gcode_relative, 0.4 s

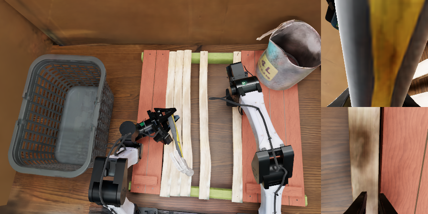R 463 -166 95, 13 -13 -98, -2 -99 12, 12. L 385 86 167, 46 -89 -1, -45 -23 -86, 38. Camera 156 7 1128, 26 13 -96, 4 -99 -13

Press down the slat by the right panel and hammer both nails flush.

T1 G91 G1 X7.7 Y-0.9 Z-11.4 A1.7 B1.6 C-0.4 S11.7
T2 G91 G1 X-18.7 Y-49.9 Z-4.6 A2.0 B-3.0 C-1.6 S0.0
